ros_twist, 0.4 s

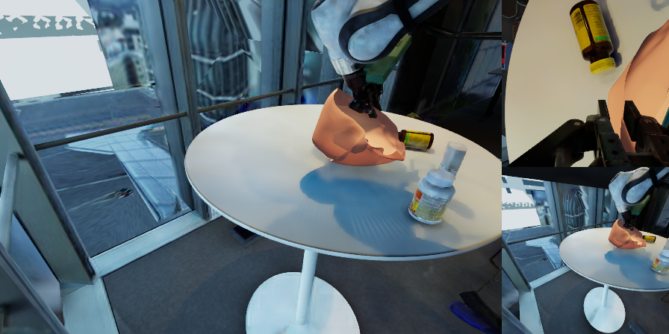R 671 -108 110, -14 -58 -80, -12 82 -57, 22. Camera 275 557 328, 74 -45 -50, -53 -85 -3

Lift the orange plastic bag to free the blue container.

twist: {linear: {x: 0.000, y: 0.000, z: 0.014}, angular: {x: -0.01, y: 0.00, z: 0.00}}
gripper: {position: 0.000}
